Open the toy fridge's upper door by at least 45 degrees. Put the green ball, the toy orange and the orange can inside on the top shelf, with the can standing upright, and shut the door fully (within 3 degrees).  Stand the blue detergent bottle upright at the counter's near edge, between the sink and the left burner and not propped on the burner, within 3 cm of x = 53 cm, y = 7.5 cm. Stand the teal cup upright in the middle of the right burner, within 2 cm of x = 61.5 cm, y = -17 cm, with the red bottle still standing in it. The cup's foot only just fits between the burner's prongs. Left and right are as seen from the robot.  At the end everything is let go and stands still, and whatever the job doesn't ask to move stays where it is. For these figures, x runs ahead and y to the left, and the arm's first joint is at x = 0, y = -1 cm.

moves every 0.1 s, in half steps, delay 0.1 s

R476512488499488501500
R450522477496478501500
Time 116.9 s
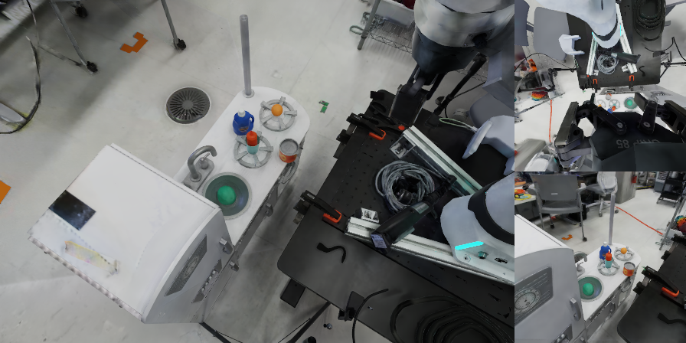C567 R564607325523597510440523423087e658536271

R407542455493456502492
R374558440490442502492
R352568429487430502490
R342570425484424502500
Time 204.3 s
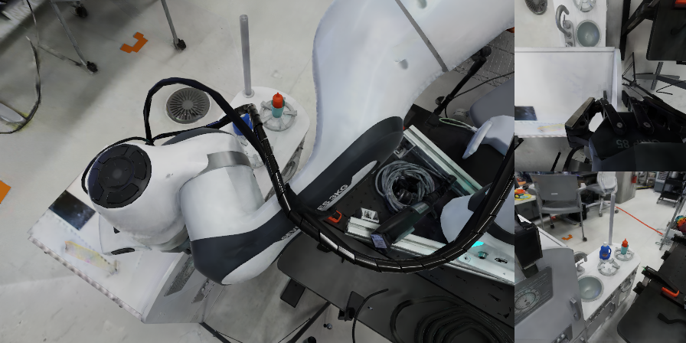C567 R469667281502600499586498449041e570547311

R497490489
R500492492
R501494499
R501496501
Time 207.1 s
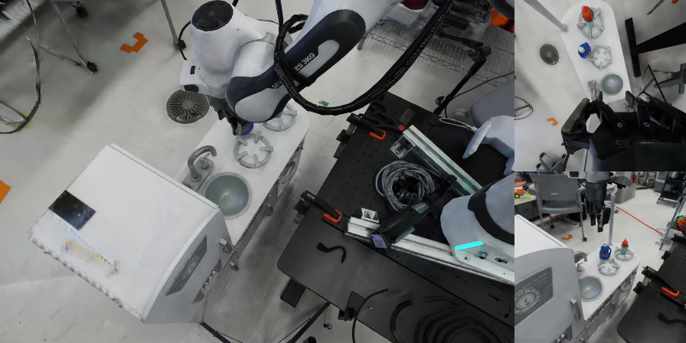C567 R485691366501600501564500423055e575555337

R504626640496526501505
R501622634496524501505
R501620629496524501500
R496608610494522503500
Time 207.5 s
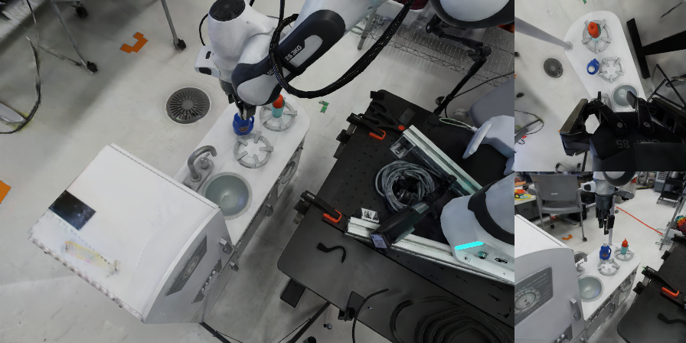C567 R490706387501600502553501415061e572567346

R492598595494520503500
R489580572494516503500
R488568555494512503500
R486550531493508502500
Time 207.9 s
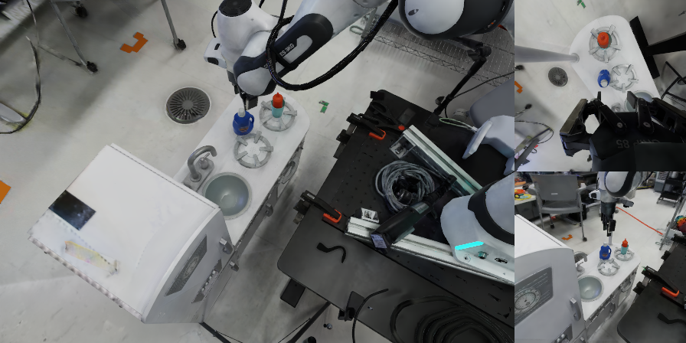C567 R491717401501600502545502411062e571578352

R487536513494504500500
R489526503493502499500
R491522497493502499500
R494520494493500499500
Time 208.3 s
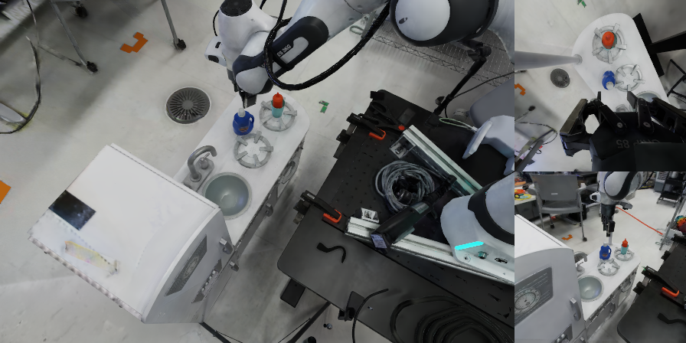C567 R490720405500600502543502410062e570583354

R496522493493500499500
R497520492493500499500
R496514493494498497500
R496508496
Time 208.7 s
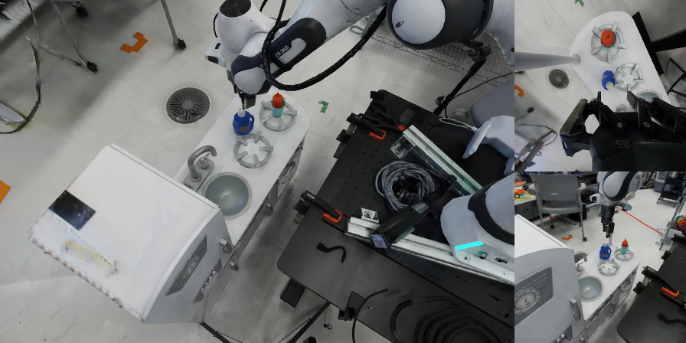C567 R490722404500600501541500409062e570585354

hold
hold
R501496501
R503496500
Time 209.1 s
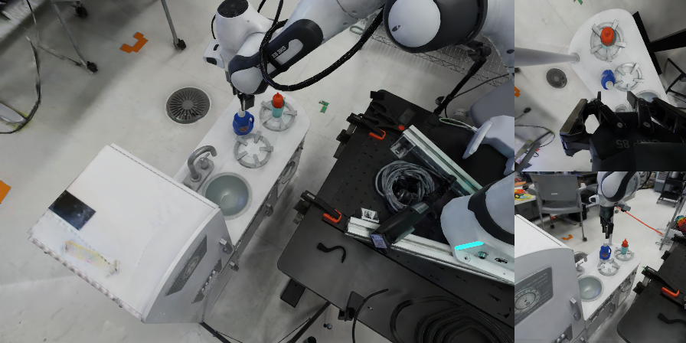C567 R489723404501600499542499409062e570587354

R504498499
R504498499
R504498499
R504498499
R504498499
R504498499
R504498499
R504498499
R504498499
R504498499
R504498499
R504498499
R503496500
R501496499
R500496500
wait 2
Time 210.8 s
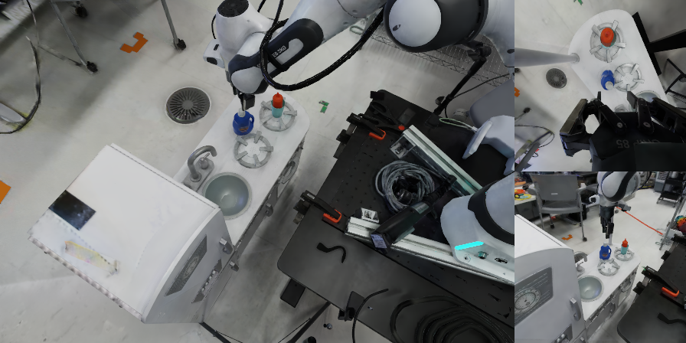C567 R490722404501600499543499410062e570586354

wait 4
R500526503
R500552506
R500580506
R497604511
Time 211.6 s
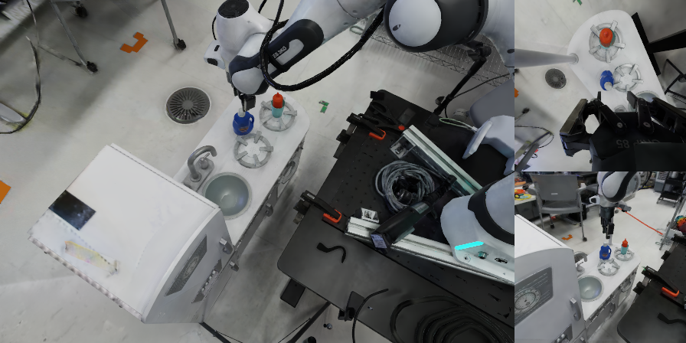C567 R491724403502600498543498410062e570587355

R489600517
R482588522506500506500
R476562524506500506500
R475540523506498506500
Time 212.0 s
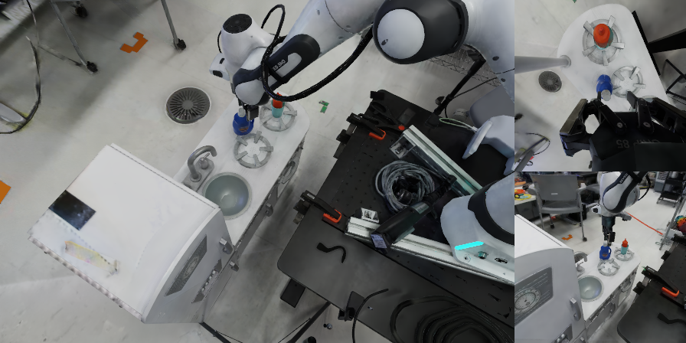C567 R493735402503600496541495409062e569594356

R475524523507498504500
R475516520507498504500
R478516517507498504500
R479518516507498504500
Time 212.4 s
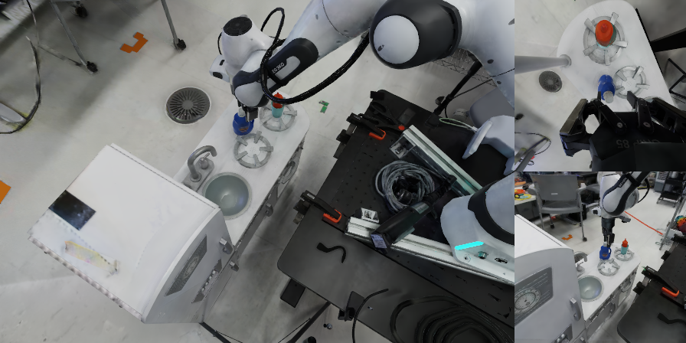C567 R492737403502600497541496409062e568597356

R483518514506498503500
R487514513
R493508510
R497502509
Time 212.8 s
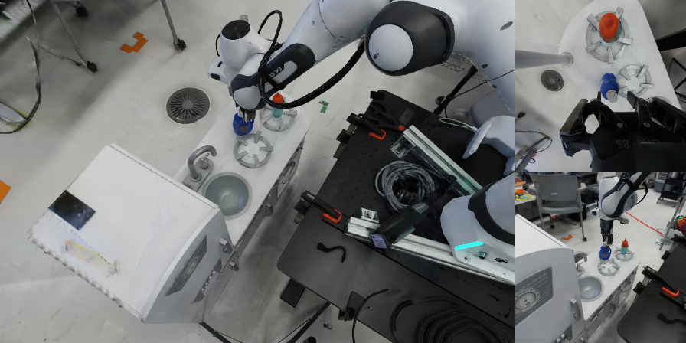C567 R490739404501600499542498409062e567600355

R500498506
R501496501
R503496497
R504496496
